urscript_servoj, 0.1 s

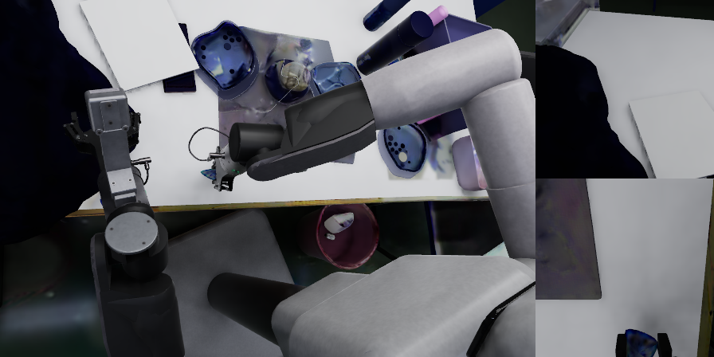R joints 92 4 -124 -88 -61 -54 20, 326 33 48, 0 2 -100, -93 37 0, 23. L joints 8 17 2 -126 -24 59 8, 467 215 185, 82 -12 -56, -14 -99 0, 70. Camera 261 277 849, 2 -40 -92, -38 -85 36
servoj([1.5989, 0.0678, -2.1684, -1.5402, -1.0695, -0.9393, 0.3497]) # right
rq_move(172) # right
servoj([0.1475, 0.2979, 0.0415, -2.2019, -0.4127, 1.0282, 0.1353]) # left
rq_move(0) # left

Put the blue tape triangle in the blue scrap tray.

servoj([1.6049, 0.1343, -2.1607, -1.6077, -1.0737, -0.8906, 0.3475]) # right
rq_move(183) # right
